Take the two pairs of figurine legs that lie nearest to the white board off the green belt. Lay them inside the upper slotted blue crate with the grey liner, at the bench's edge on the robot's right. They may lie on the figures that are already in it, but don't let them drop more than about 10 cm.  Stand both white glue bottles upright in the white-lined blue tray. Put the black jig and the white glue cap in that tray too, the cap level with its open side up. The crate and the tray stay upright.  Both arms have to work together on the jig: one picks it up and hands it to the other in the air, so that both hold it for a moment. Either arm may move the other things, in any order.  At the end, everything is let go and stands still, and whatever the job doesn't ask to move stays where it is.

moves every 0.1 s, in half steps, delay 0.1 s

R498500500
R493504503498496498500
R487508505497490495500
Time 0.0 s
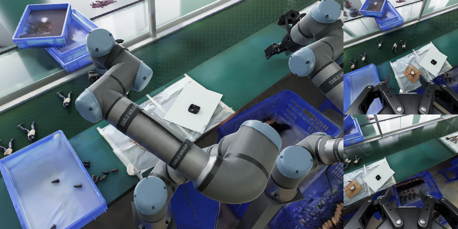C549 R611669477488588547597499526087 L448670436490589545597499524087

R479514510493482492500
R468520516492474490500
R459524520488468489500
R450532524486460487500
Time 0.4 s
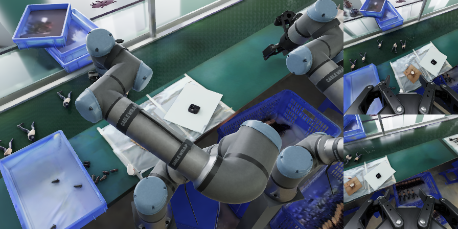C549 R609670478488589544595497532087 L448670436490589545597499524087

R441538526485454485500
R433546529483446484500
R426552531481440484500
R419558534479434483500
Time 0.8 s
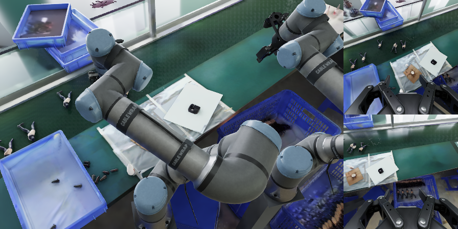C549 R602675481486592536587494549087 L448670436490589545597499524087

R412566537479430485500
R408572538478424487500
R404580537476420489500
R402586536475416493500
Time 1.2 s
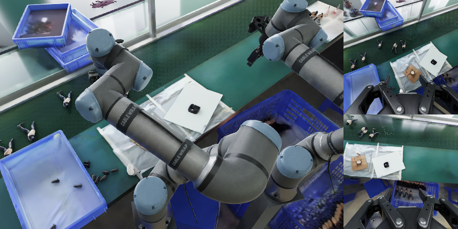C549 R592682485484596523569494572087 L448670436490589545597499524087

R400592536475414495500
R398598536476412499500
R398602536475412503500
R399608534476410507500
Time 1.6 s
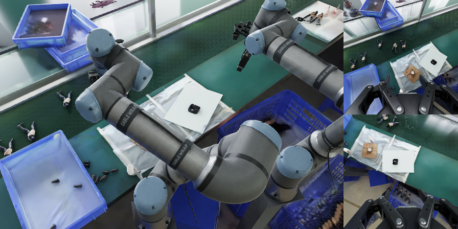C549 R580693490481598506539501592087 L448670436490589545597499524087

R399612532475410513500
R400616530476412517500
R402620526475412521500
R405622525477416524500
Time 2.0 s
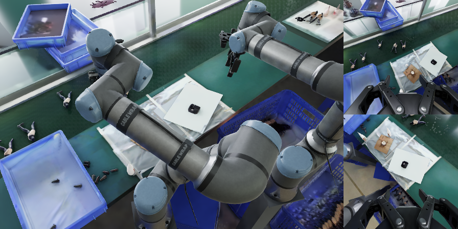C549 R568707493478597488502512599087 L448670436490589545597499524087

R409624522478418528500
R412624520479422530500
R417624517481424533500
R421624514482428535500
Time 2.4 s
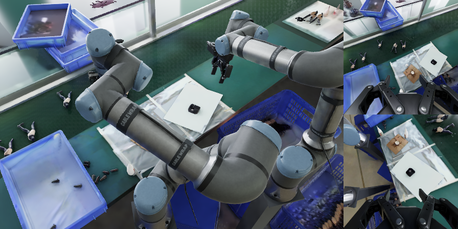C549 R557721496475592471466520592087 L448670436490589545597499524087

R426622513482434537500
R430620510483438539500
R437616507485444540500
R441612506485448540500
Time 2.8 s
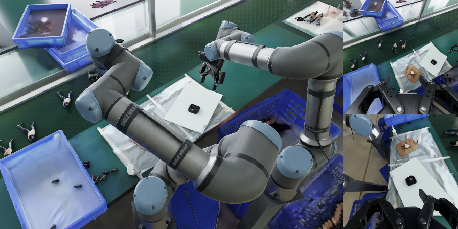C549 R547736498472586456439519577087 L448670436490589545597499524087

R448606503488454538500
R453598502490458537500
R459590501491464533500
R465580501491468531500
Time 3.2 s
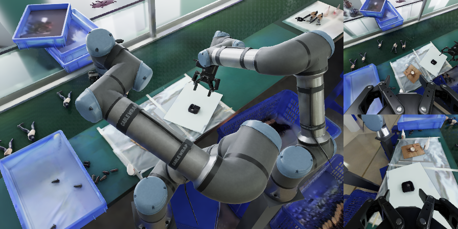C549 R541749498469578446422512561087 L448670436490589545597499524087

R469570500494474527500
R476560499495478523500
R480548500496484518500
R485534501497488514500
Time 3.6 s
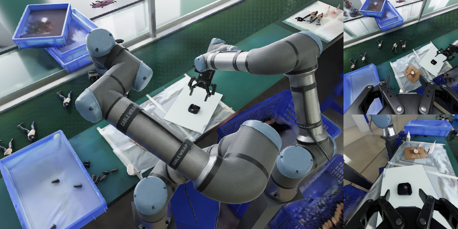C549 R537758498467573440414504551087 L448670436490589545597499524087

R492522500498494508500
R496512501499496504500
R498506502
hold
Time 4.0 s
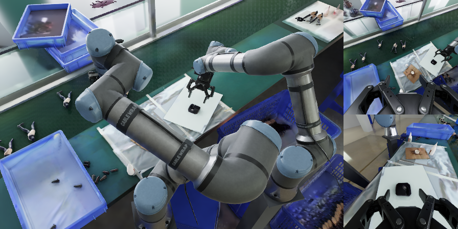C549 R536761498466571438412500548087 L448670436490589545597499524087

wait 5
R497516493
R495546485500502500500
R492560478
R494554478
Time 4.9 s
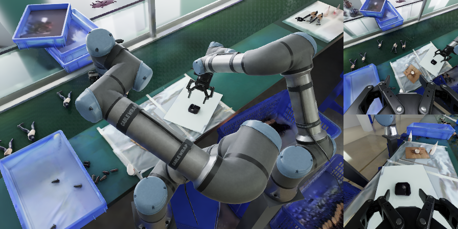C549 R535763498466571438412500548087 L448670436490589545597499524087

R496538483
R498522489
R499512494
R501506496
